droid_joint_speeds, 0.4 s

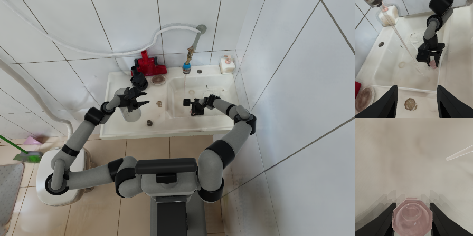R joints -65 38 -83 -72 30 11 -45, 481 -137 -77, 3 42 -91, 100 -9 0, 33. L joints 37 93 83 -141 83 20 -46, 385 110 254, 37 -84 -41, -91 -23 -34, 39. Camera -142 -41 1028, 47 1 -88, -3 -100 -2

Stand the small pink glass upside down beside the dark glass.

[-0.09, 0.07, -0.01, -0.12, 0.04, 0.05, -0.03, 1.00, 0.11, -0.08, -0.19, 0.12, -0.07, -0.78, 0.01, 0.56]
